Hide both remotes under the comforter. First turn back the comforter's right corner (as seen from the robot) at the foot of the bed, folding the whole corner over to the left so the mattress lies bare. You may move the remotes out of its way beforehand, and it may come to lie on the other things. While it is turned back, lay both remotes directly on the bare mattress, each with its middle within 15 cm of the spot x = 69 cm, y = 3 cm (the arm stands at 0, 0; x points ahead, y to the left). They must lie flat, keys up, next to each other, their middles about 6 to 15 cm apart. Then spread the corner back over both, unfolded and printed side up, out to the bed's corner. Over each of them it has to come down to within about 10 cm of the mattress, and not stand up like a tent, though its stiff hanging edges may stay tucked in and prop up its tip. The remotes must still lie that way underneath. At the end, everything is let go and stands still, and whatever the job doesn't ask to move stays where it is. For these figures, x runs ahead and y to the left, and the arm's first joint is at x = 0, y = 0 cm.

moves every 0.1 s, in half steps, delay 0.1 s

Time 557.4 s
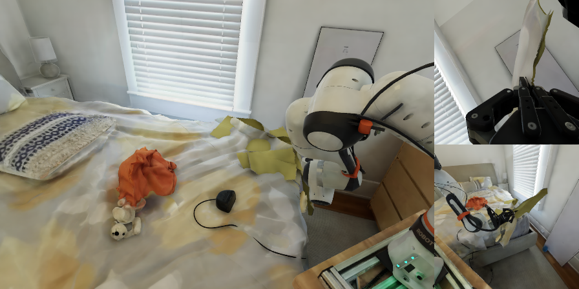C534 R628625471532459586584554494005e567550366

R499542494507500489495
R500542496506500491495
R504542500503500493495
R508540505
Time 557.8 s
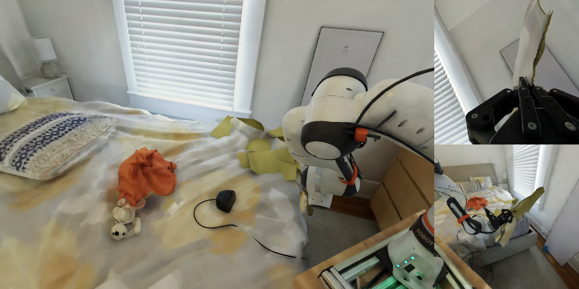C534 R627625469530454583586551497005e565555365

R510540508
R510540508
R510540508
R510540508
R510540508
R510540508
R510540508
R510540508
R510540508
R510540508
R510540508
R500500500500500500494
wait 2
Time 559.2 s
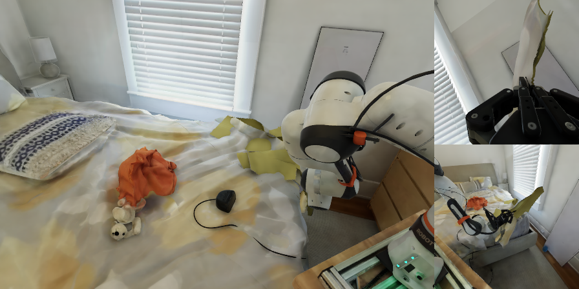C534 R626625469530452583587550498005e565556364

R503502501
R506504501
R508504502
R508504502
R519496507499498503495
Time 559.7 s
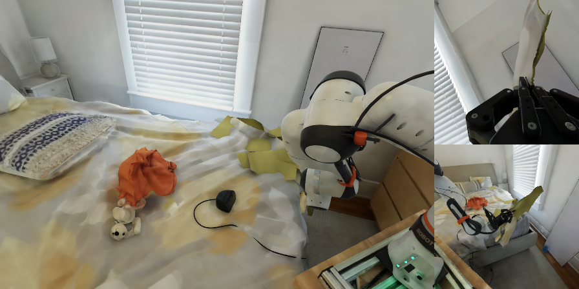C534 R625625468530452583587550498005e565556364

R531488511499498506495
R544484517498496508495
R555480520496494509495
R560482521496490517495
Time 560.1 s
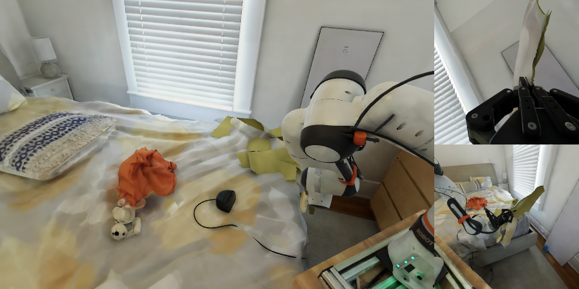C534 R627624470529453583586551498005e565556365

R564488519495484522495
R564494516495482527495
R563498515495482529495
R562500516494482532495
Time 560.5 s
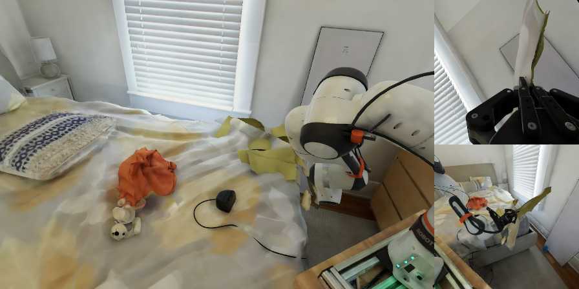C534 R634625474526457587582558503005e567555367

R562502516494482532495
R562502516496480531495
R560502517496480531495
R547498511498486523495
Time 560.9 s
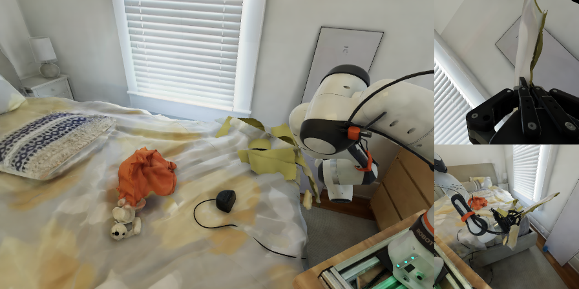C534 R641627477523464590572568509005e569555371

R544498510498488523495
R540498508498488520495
R539500506498488520495
R534496505501490516495
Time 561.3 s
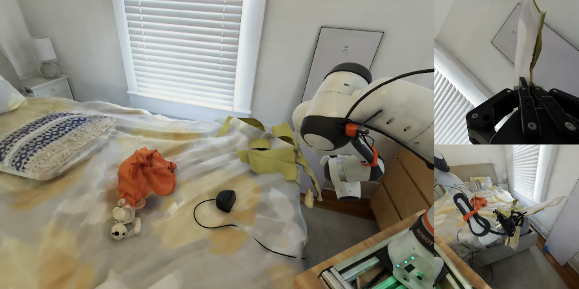C534 R645628479520468593565575512005e571555374

R531496504500492514495
R531496504500492514495
R532496506500490514495
R535496507500490514495
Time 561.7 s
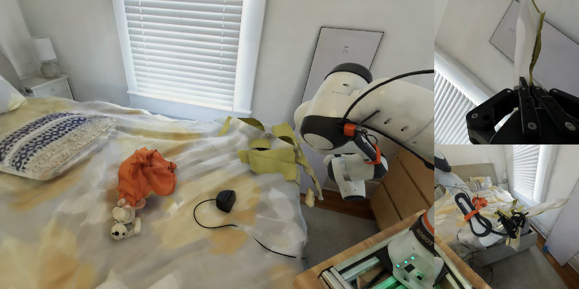C534 R647629480519470594560579513005e572555376

R535496507500490514495
R530494503500492512495
R524492501501496509495
R520490497501498506495
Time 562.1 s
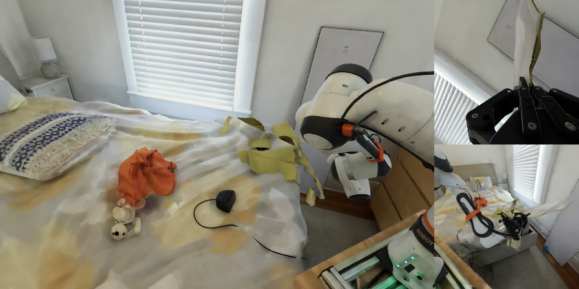C534 R650629481516472595556582514004e572556377

R517490497
R517490497
R517490497
R517490497
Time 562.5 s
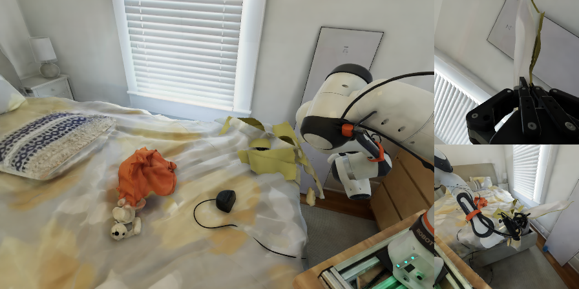C534 R650629481516472595555582515004e573556378

R516492495
R513494494
R510498494
R510498494
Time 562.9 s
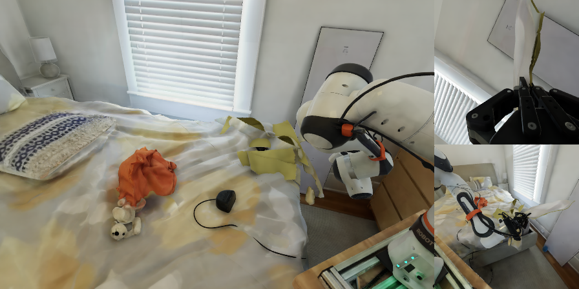C534 R651628482516472595553583516005e573556378

R510500494
R510500494
R508502495
R508502495
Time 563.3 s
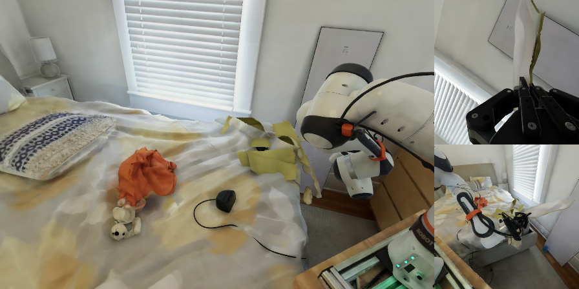C534 R651628481515472595553583516004e573556378

R508502495
R508502495
R508502495
R507502496
R507502496
R507502496
R507502496
R507502496
R507502496
R507502496
R510520496497498507495
R512540500493496516495
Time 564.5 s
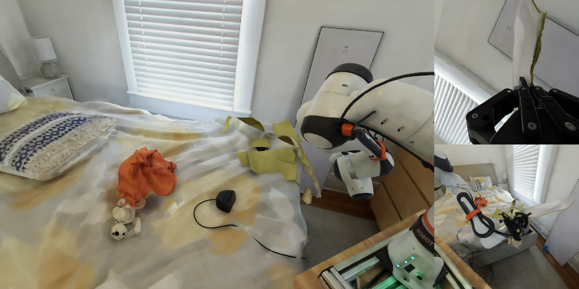C534 R651628481516472595553583516004e573556378

R513556501492494524495
R515566505491494527495
R516572507491494527495
R515572509489494528495
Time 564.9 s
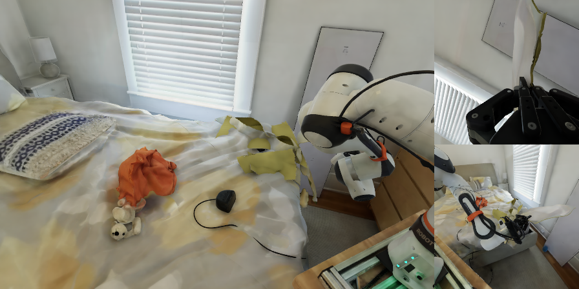C534 R652634481515477596543589515004e575557381

R515572509490494530495
R515572512490494530495
R513570513493498526495
R511566514493500523495
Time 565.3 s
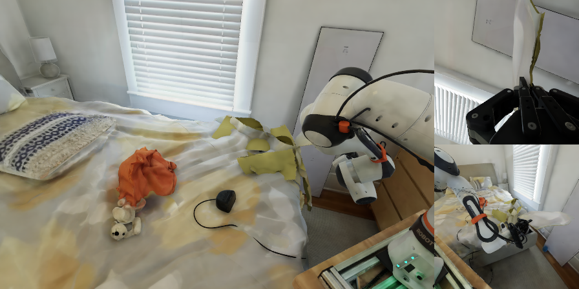C534 R654643482513483598530595512004e578560384

R512566516495500522495
R511566517495502522495
R510566520497502521495
R511566521497502521495
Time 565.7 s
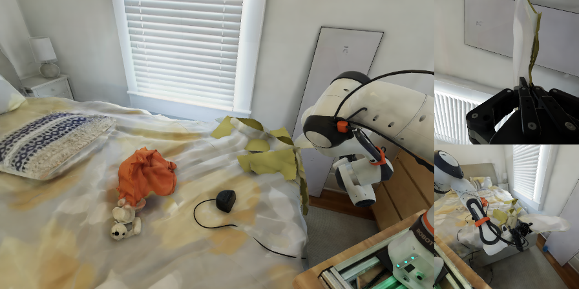C534 R655650483514486598520597511004e581563388

R509566522495502522495e535524533
R507570522494500520495e537522533
R504572521494500520495
R501572521494500520495
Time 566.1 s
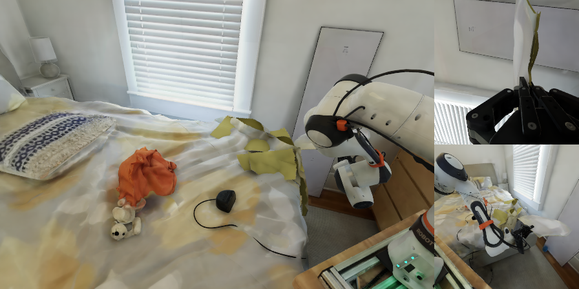C534 R658656485515489598510599510004e585565391

R498574520496500519495
R496574519496500519495
R494574520494498518495e535528525
R493570519493498516495e535524525
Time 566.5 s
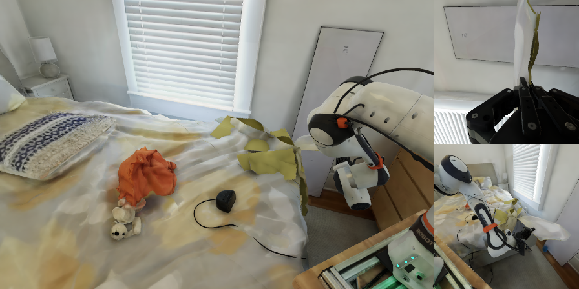C534 R659662487517491598500600510004e589567395

R492564517494498513495
R490550514495498510496
R487544510495498508496
R487542510496498505496
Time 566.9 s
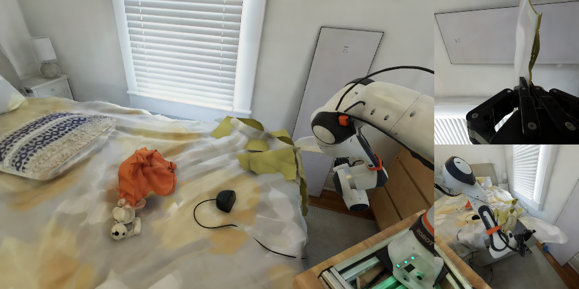C534 R660668489517493598493599508004e593569398

R487544510497498507496e523516514
R489548512495498508496e527514516
R489548512495498508496
R487540510496498505496
